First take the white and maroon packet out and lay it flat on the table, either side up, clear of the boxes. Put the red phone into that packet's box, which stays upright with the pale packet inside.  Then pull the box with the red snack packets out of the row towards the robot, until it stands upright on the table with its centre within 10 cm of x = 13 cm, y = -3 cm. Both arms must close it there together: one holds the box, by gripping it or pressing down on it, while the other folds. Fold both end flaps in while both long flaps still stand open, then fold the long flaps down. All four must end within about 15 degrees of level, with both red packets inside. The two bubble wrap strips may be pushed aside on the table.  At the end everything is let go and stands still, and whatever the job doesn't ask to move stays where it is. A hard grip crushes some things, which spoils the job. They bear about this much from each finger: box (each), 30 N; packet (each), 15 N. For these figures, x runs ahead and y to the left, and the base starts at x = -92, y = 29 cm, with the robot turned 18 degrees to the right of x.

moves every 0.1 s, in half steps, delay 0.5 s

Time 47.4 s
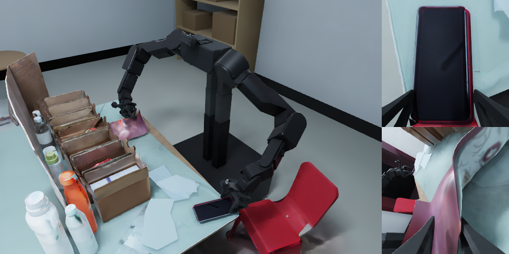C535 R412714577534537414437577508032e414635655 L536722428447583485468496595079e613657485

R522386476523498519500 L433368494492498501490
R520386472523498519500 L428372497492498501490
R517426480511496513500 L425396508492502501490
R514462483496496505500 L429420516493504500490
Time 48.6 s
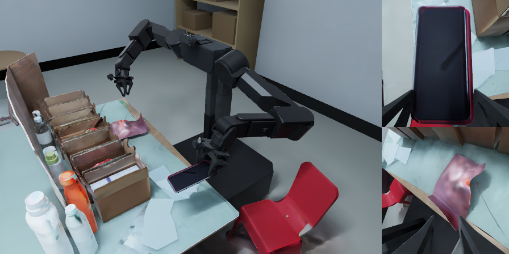C535 R407678583515575435422549539032e428603675 L509670427457588478451497587079e604636460

L419486540
L420486539500502503490e411516466
L426484531500498503490e413498467
L430482526
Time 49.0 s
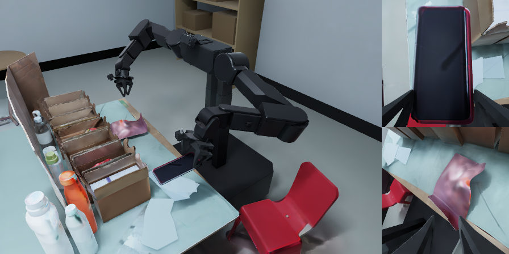C535 R407678584515575436422549539032e428603675 L496664431460589477449500586079e591631449

L425484530499500502490
L423490531503498500490e408470473
L430484521
L430484519498498499490
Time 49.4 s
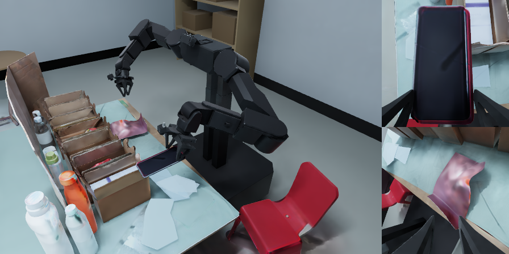C535 R407678584515575436422549540032e429603675 L481662438461589478448499586079e573638442

L455494515e447466489
L455492515
L451488514498494499490
L427484524
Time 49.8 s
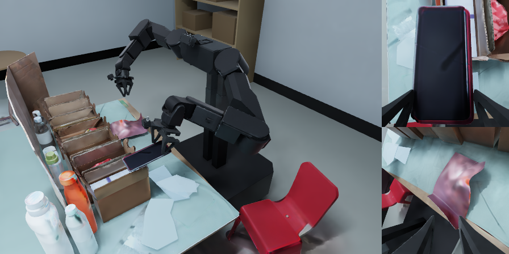C535 R407678584515575436422549540032e429603676 L467660444462589477447499585079e556635437

L422484530499500502490
L428488522500496500490
L435486515e424460509
L456488510e451462507
